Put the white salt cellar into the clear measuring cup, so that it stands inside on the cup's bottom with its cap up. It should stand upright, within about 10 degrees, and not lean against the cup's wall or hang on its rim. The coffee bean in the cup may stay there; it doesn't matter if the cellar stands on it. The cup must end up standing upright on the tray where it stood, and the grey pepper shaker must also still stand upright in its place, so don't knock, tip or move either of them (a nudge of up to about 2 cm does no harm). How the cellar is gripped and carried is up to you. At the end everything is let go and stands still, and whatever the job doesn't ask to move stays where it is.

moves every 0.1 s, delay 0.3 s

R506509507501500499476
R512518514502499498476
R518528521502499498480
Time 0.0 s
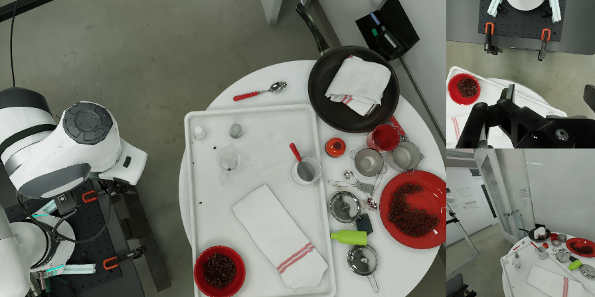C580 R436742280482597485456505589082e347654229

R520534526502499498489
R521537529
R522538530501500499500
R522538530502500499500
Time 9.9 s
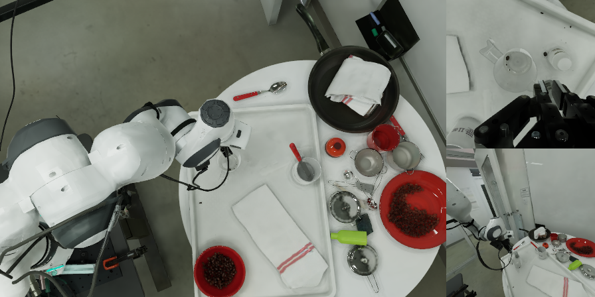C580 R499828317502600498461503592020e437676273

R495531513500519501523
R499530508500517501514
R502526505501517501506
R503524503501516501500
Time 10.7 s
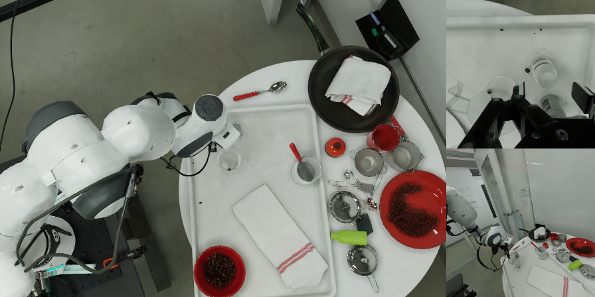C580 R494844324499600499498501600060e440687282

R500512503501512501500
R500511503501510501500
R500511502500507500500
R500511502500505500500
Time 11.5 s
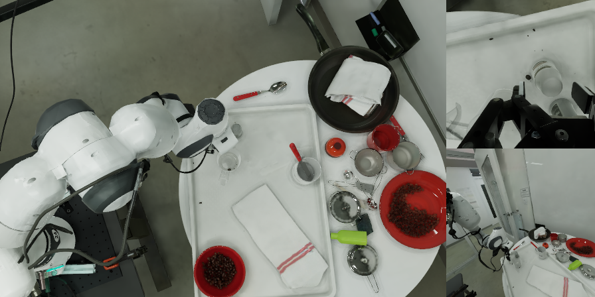C580 R494850324499600499515501599060e441692285

R500501502
R499501502
hold
hold
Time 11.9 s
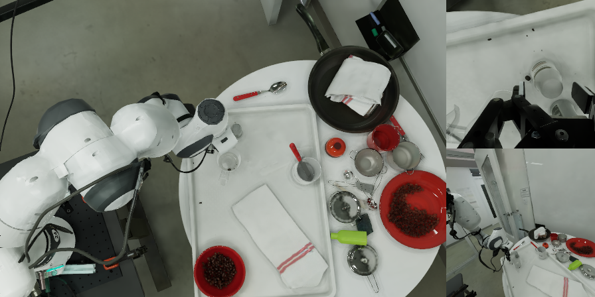C580 R494851324499600500516501599060e441693285

hold
hold
hold
hold
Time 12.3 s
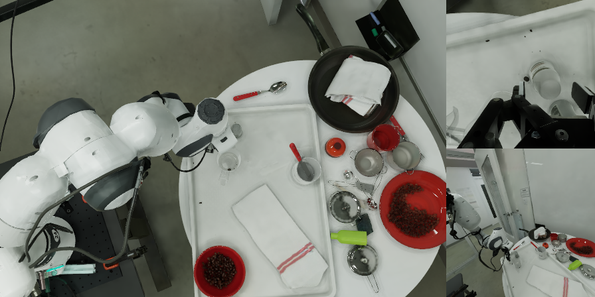C580 R494851325499600500517500599060e441693286

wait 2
R500500499500499501460
R500500499500499501460
R500500499500499501460
R499500499500499501460
R500500499500499501462
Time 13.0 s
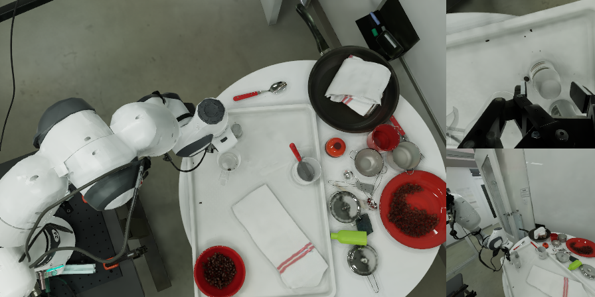C580 R494851325499600500517500599047e441694286

R500500499500499500469
R500500499500499500469
R500500499500499500469
hold
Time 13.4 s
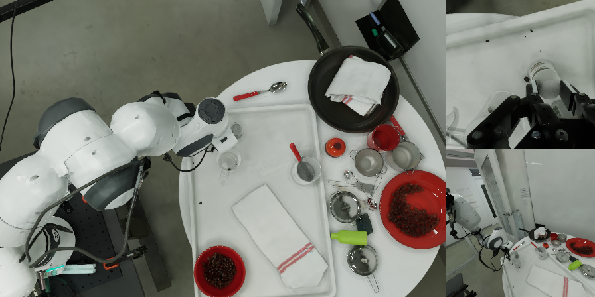C580 R494851325498600499517501599030e441694286

hold
hold
hold
hold
hold
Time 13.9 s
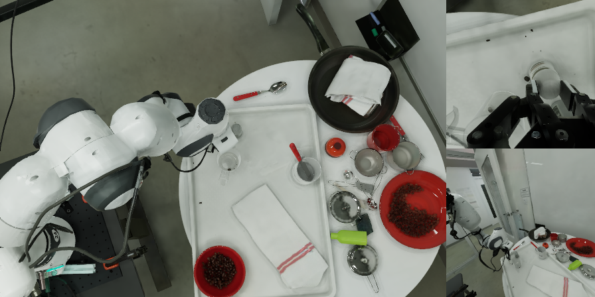C580 R495851325498600499516501599030e441693285

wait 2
R499491500
R499482500
R499466500
R499451500
R497440499500493500490
R495434497500486500490
R499440485500480501490
R504448475500478501490
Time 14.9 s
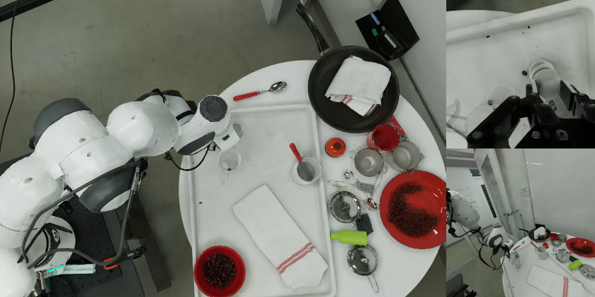C580 R496843326499600500515500599030e439688283

R511462464500477500490
R514475462500479500490
R511484467500483500490
R508491475500485500490
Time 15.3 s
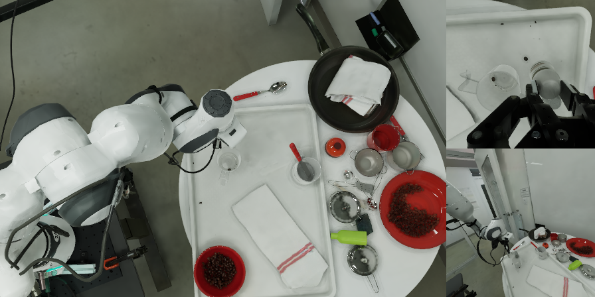C580 R500828320499600500491500600030e437678276

R505494482500486500490
R503495487500487500490
R503495490500489500490
R502495491500491500490
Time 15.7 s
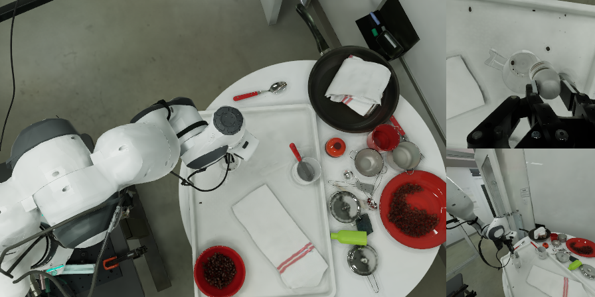C580 R505826311499600499476500597030e438676270

R501495494500494500490
R501497496500492500490
R501498497500490500490
R502500496500488500490
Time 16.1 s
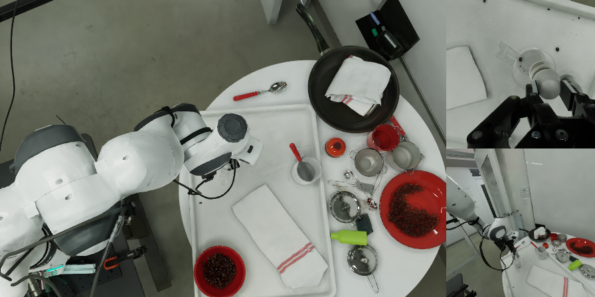C580 R506826308498600499468500595030e440676268

R503502496500488500490
R502502498500491499490
R501501500500495499490
R501500503
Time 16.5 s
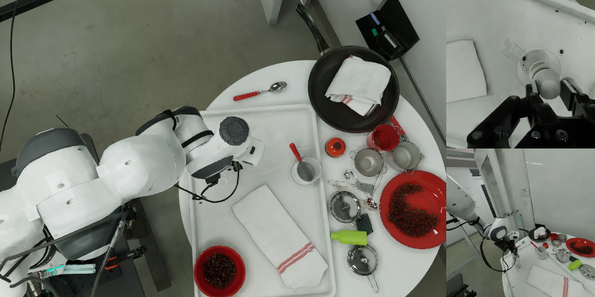C580 R507827305498600499458500591030e440676266

R501499504
R501499504
R501499504
R501499503
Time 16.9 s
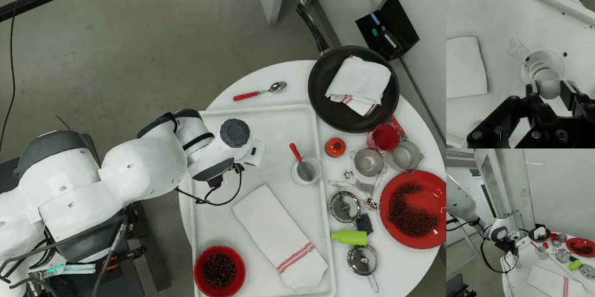C580 R507827305498600498456501590030e441676266

R502499502
R502499501
R502499501
hold
